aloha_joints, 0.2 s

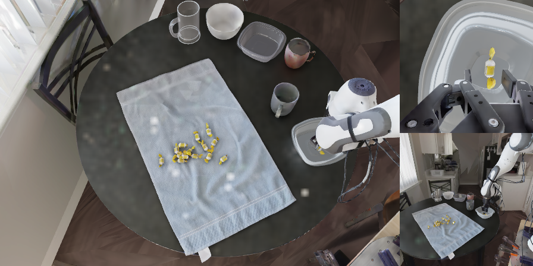R joints -35 33 4 -128 -4 161 -21, 461 -263 31, 0 0 -100, 9 100 0, 43. Camera 329 394 1116, 35 -29 -89, -64 -77 0
[-0.602, 0.576, 0.074, -2.241, -0.075, 2.808, -0.361, 0.50]

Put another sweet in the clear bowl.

[-0.603, 0.569, 0.076, -2.246, -0.075, 2.806, -0.360, 0.50]
